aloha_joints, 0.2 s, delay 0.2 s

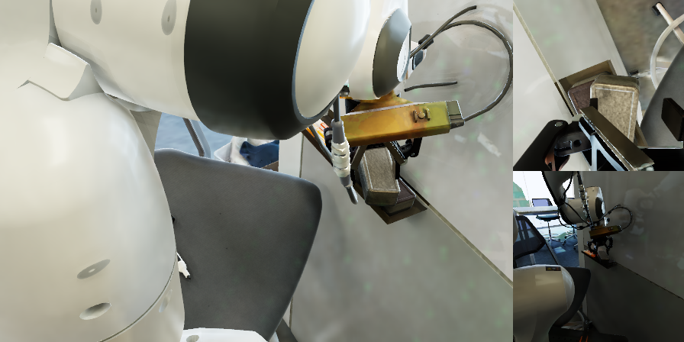R joints 31 -3 -40 -135 -14 139 -22, 513 -108 196, 9 -14 -99, -37 91 -16, 64. Camera -151 -167 765, 70 27 -66, 36 -93 0
[0.535, -0.054, -0.703, -2.353, -0.246, 2.419, -0.383, 0.73]

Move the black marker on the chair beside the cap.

[0.586, -0.167, -0.617, -2.427, -0.335, 2.301, -0.305, 0.50]
